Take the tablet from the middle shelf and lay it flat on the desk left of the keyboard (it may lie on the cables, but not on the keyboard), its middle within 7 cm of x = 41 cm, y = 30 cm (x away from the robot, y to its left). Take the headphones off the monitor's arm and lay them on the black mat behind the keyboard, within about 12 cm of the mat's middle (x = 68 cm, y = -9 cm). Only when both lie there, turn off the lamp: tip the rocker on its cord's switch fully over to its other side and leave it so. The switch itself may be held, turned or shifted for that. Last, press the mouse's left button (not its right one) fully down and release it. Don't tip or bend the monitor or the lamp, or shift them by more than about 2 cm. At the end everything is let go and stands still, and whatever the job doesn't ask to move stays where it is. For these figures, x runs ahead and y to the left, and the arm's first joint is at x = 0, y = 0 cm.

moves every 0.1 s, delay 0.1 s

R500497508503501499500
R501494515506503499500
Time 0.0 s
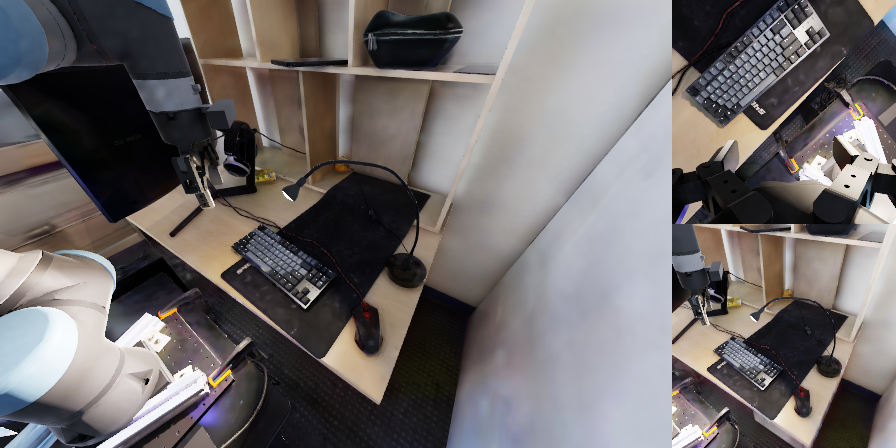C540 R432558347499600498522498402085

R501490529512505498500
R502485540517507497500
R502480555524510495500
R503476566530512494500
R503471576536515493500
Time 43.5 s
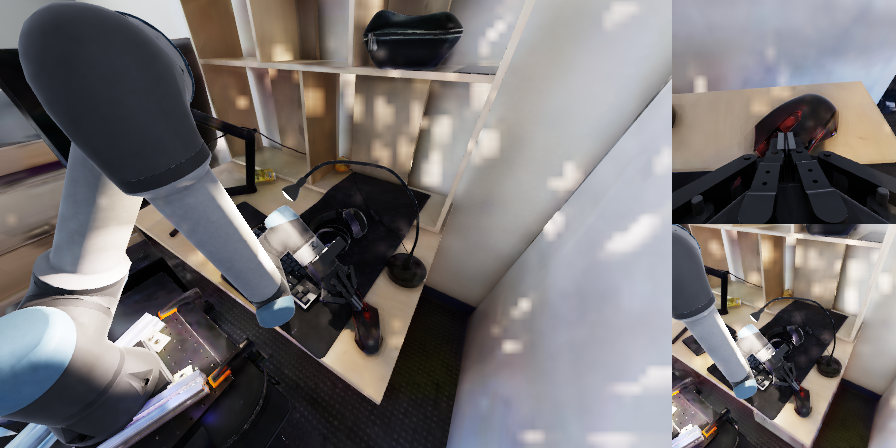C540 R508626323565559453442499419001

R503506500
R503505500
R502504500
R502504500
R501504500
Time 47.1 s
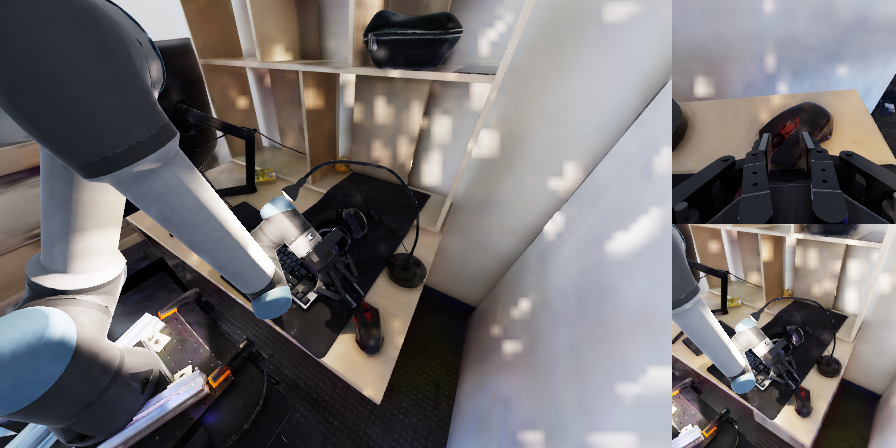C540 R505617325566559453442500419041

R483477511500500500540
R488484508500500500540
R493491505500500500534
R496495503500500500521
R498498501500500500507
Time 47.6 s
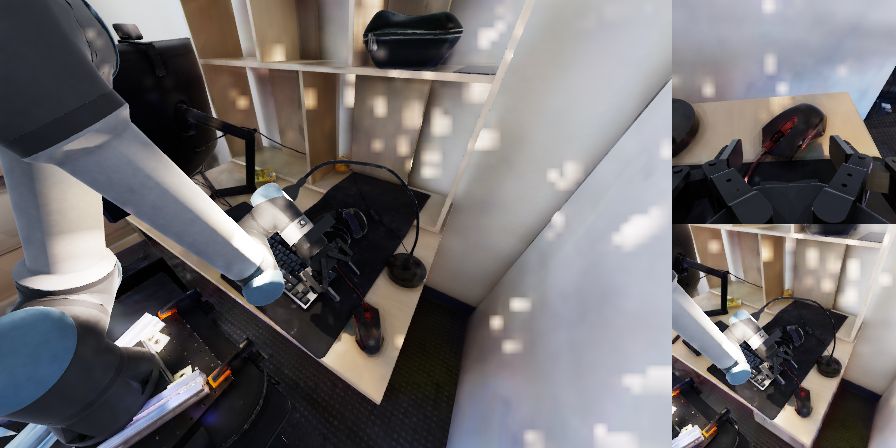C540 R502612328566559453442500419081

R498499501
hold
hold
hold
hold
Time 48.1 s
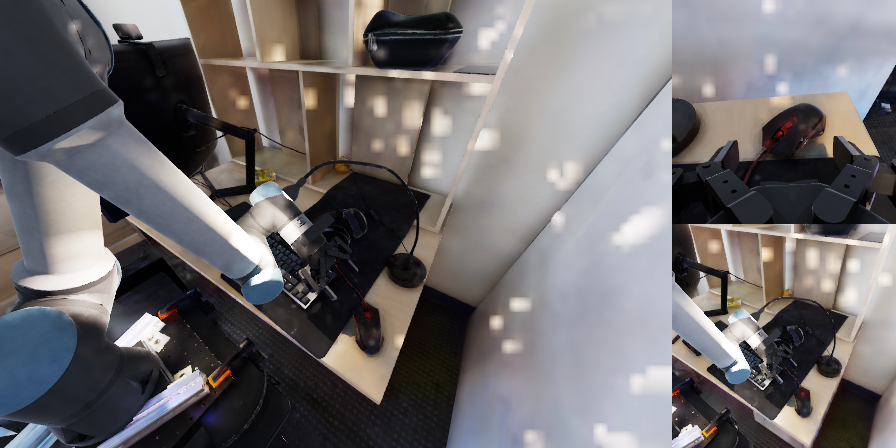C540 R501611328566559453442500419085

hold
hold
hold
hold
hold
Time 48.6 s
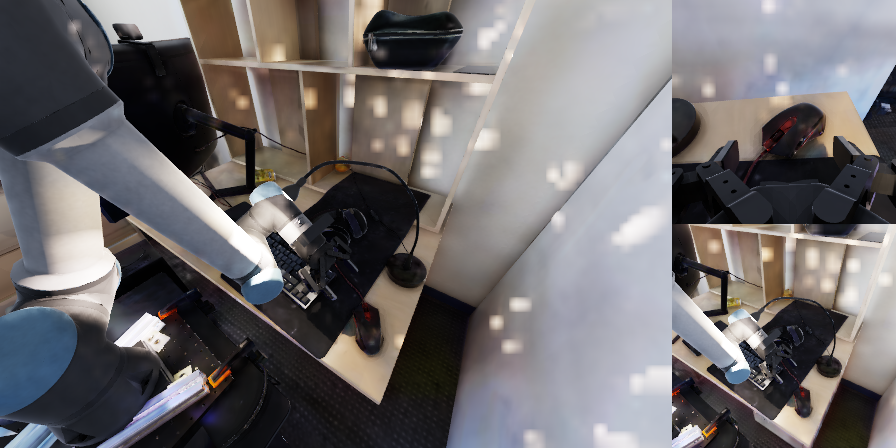C540 R501611328566559453442500419085

hold
hold
hold
hold
hold
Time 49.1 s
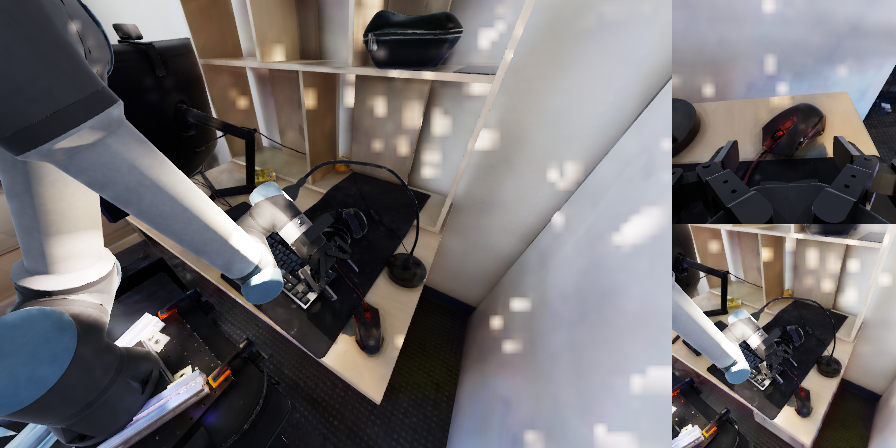C540 R501611328566559453442500419085

done
